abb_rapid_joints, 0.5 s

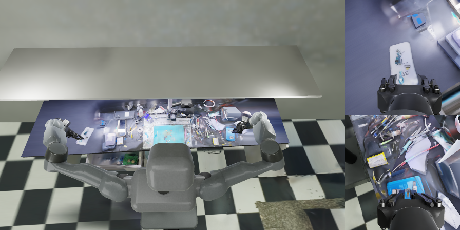R joints 72 24 -143 69 49 5 -60, 442 -544 54, 10 26 -96, 94 -34 0, 15. L joints -64 -24 143 -51 -65 15 57, 413 698 65, 15 -8 -98, -50 -87 0, 60. Camera -81 -47 1355, 47 0 -88, -1 -100 -1
T_ROB_R: MoveAbsJ [72.4,23.8,-143.1,69.1,49.3,4.9,-60.4], vmax, fine, tool0;
T_ROB_R: g_MoveTo 15.2;
T_ROB_L: MoveAbsJ [-64.0,-24.3,143.0,-51.0,-64.8,15.4,57.2], vmax, fine, tool0;
T_ROB_L: g_MoveTo 59.7;

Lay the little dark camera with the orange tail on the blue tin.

T_ROB_R: MoveAbsJ [69.7,24.4,-141.9,69.7,50.2,4.3,-58.4], vmax, fine, tool0;
T_ROB_R: g_MoveTo 10.9;
T_ROB_L: g_MoveTo 59.9;
